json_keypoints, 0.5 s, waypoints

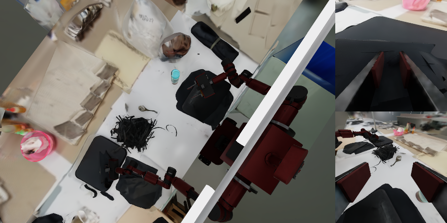R 511 -117 330, 45 78 -43, 87 -50 0, 66. L 745 799 71, 66 51 -56, 61 -79 0, 24. Camera 551 125 1290, 2 -4 -100, -82 -57 0
{"right": {"points": [456.7, -210.8, 381.5, 473.7, -95.5, 330.0, 547.9, -138.3, 330.0]}, "left": {"points": [666.4, 738.5, 137.5, 758.7, 782.1, 70.6, 731.9, 816.8, 70.6]}}

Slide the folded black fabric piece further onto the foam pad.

{"right": {"points": [456.8, -210.8, 381.3, 473.5, -95.4, 329.7, 548.2, -138.4, 329.8]}, "left": {"points": [676.8, 747.9, 137.7, 768.9, 791.6, 70.7, 742.1, 826.1, 70.7]}}
